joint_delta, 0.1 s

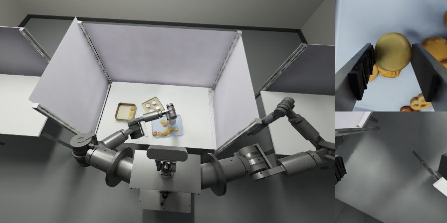R joints 80 25 -57 -111 115 105 9, 291 -608 371, 1 0 -100, 64 -77 1, 96. L joints 30 105 -24 -45 -45 97 -11, 451 11 64, 0 0 -100, -87 -50 0, 36. Camera -146 -4 1428, 46 2 -89, 7 -100 1

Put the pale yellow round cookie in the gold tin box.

L498498507499494498498497
